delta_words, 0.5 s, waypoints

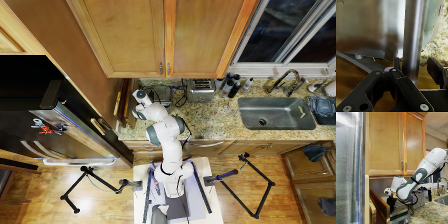R -238 1263 754, -12 94 33, -1 33 -94, 42. Camera 1436, 0 89 47, 100 0 0

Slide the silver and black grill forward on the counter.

R left 5 away 9 tipaway 1 close 41
